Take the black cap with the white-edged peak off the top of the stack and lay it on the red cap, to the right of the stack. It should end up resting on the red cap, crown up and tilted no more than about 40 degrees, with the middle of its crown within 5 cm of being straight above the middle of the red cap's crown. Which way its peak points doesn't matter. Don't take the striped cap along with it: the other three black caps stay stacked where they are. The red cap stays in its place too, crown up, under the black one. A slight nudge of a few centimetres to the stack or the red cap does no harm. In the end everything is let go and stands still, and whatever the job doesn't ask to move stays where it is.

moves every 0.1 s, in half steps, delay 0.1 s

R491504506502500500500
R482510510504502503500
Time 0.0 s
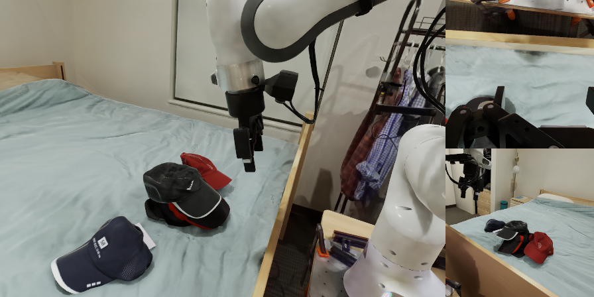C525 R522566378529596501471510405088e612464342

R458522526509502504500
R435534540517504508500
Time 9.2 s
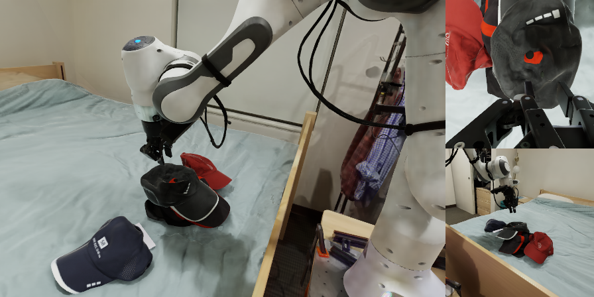C525 R463593419509593537455536419041e558475367

R567506385515502485540
R567498402515502487537
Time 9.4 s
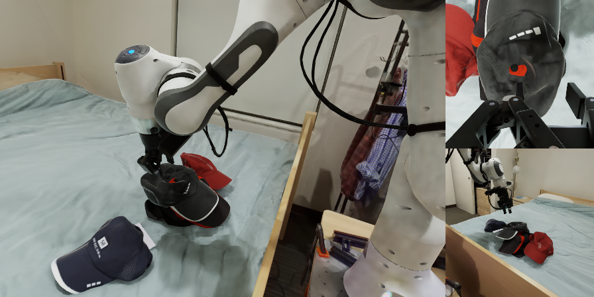C525 R466596409511591539456540420061e559474364

R557490432513502488527
R546488456510502492517
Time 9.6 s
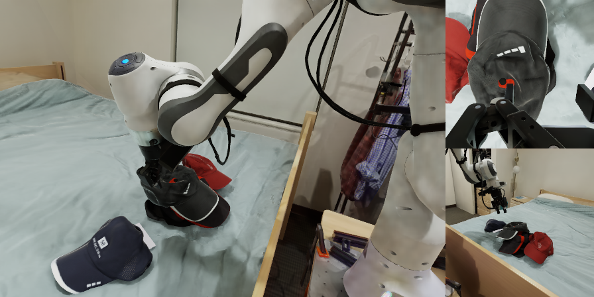C525 R469597402513590542457543421080e560473361

R535486481507502493507
R526486495505502495500
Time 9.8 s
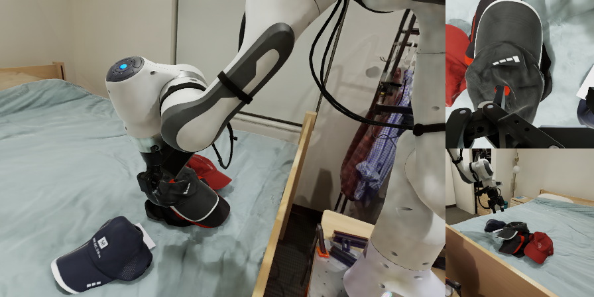C525 R471597400514589543458545421088e561472360

R522486502505502495500
R518486504503502495500
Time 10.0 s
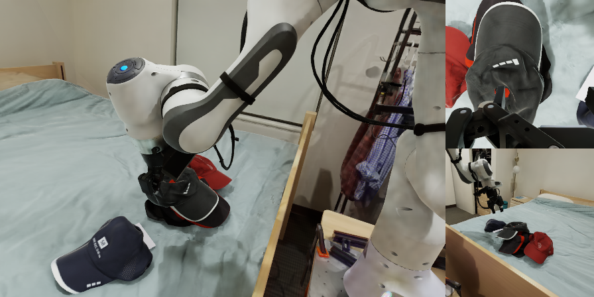C525 R471597399514589543458545421088e561472360

R518486504503502495500
R516484503503502495500
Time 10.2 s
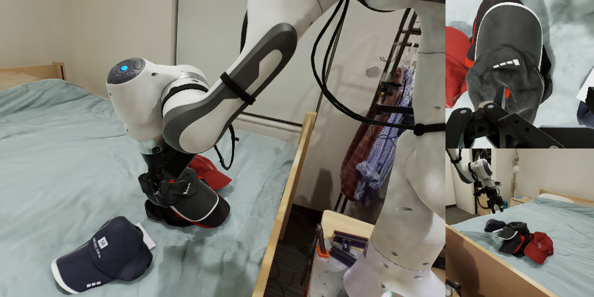C525 R472597400515589543458545422088e561472360

R512486500
R509490498
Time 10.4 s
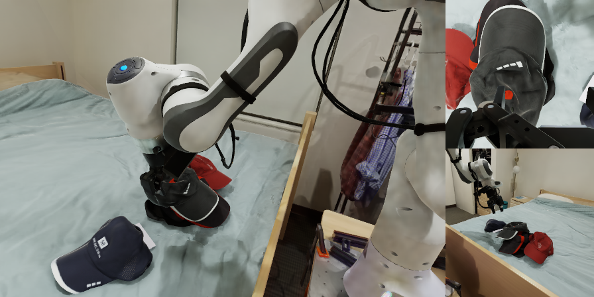C525 R473596400516588544458547422088e562471360

R505494497
hold
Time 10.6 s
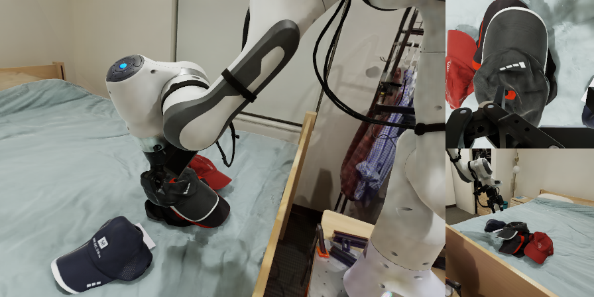C525 R473595400517588545458547423088e562471359

hold
hold
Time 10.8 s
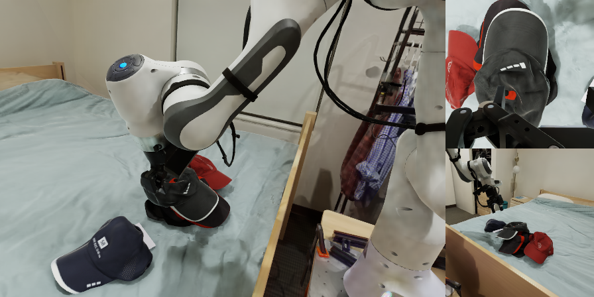C525 R474595400517588545458547423088e562471359

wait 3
R491506506
R483508511
R464518527
R444530542
R428548563
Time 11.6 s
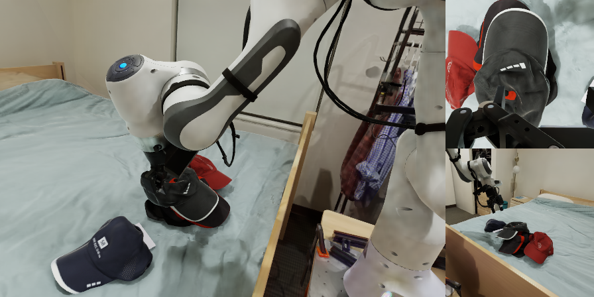C525 R472595401517588545458547423088e561472360

R416566579498500498500
R422580582
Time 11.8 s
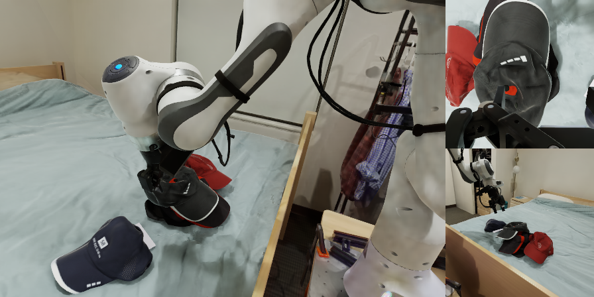C525 R469597405517588545457548423088e557474362

R426588581
R438588573498496498500
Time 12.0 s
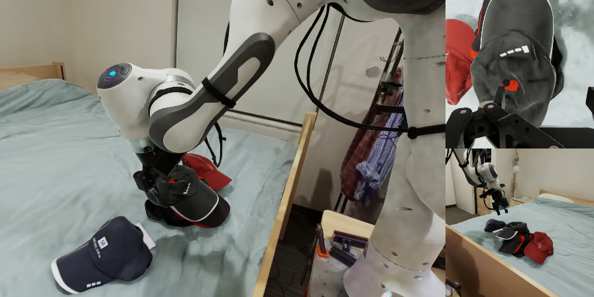C525 R466602410519587545457548424088e552478365

R447586567
R458578557
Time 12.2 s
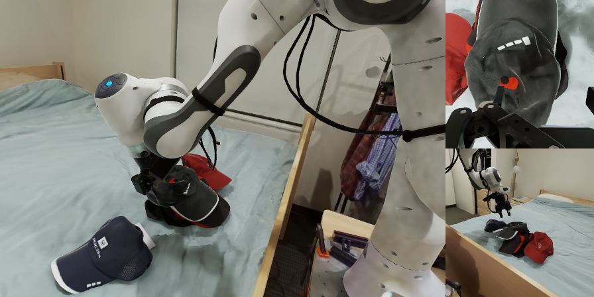C525 R463607414520587545457549424088e548482367

R465570550
R473558543
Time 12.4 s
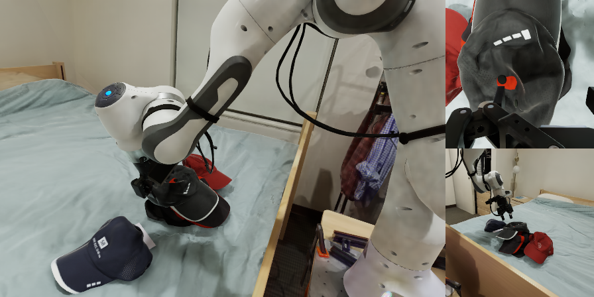C525 R463612416520587545458549424088e545485369

R476550538498496502500
R477540530
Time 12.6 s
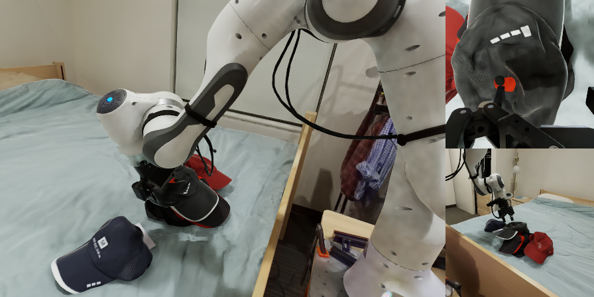C525 R463615418520587545458549424088e544486370

R478534526
R477528522
